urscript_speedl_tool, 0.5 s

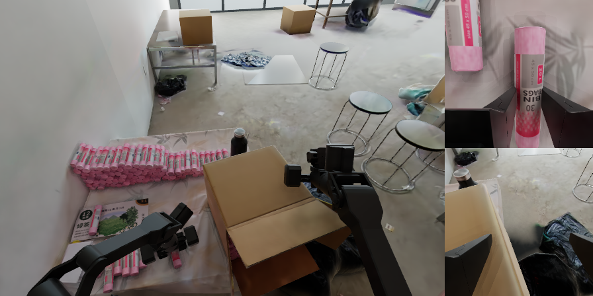R 265 523 418, 2 60 80, 100 1 -3, 86. L -189 799 276, -5 99 11, 92 0 38, 21. Camera 819, -1 71 71, 100 1 0

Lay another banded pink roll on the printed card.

speedl(in_tool([0.000, 0.000, 0.000, 0.00, 0.00, 0.00]), a=5) # right
rq_move(0) # right
speedl(in_tool([0.006, 0.000, -0.058, 0.00, 0.00, 0.00]), a=5) # left
rq_move(214) # left
